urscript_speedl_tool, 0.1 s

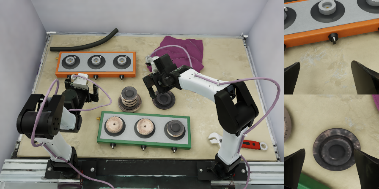R 91 897 528, -28 86 42, 85 1 53, 87. L -243 895 545, 14 22 97, 99 7 -16, 88. Camera 962, 1 87 49, 100 -1 0

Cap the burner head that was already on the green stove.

speedl(in_tool([-0.034, 0.010, 0.012, 0.00, -0.10, -0.01]), a=5) # right
rq_move(1) # right
speedl(in_tool([0.000, 0.000, 0.000, 0.00, 0.00, 0.00]), a=5) # left
rq_move(0) # left
